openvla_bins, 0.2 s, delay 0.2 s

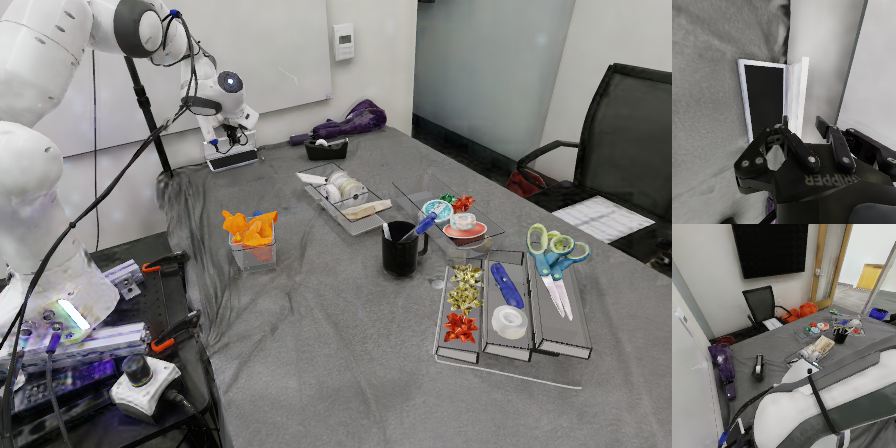R -381 -315 1404, -26 23 94, -36 -93 13, 50. Camera 618, -7 -82 -57

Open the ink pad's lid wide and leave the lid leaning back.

129 128 129 128 129 128 30
